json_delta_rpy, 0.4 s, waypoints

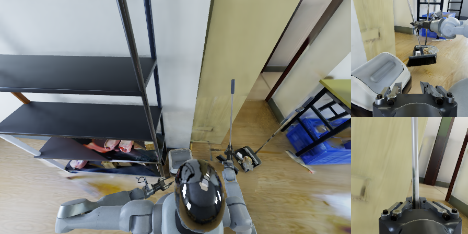R 545 -459 382, 94 -34 -5, -32 -91 26, 12. L 261 88 364, 46 -79 -41, -86 -50 0, 38. Camera -49 64 1491, 65 -2 -76, -3 -100 -1

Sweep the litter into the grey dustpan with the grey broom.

{"right": {"position": {"x": -7.4, "y": -42.9, "z": -19.6}, "rotation": {"roll": -2.5, "pitch": -3.5, "yaw": 2.2}, "grip": 0.00}, "left": {"position": {"x": 0.1, "y": -0.1, "z": 0.2}, "grip": 0.40}}
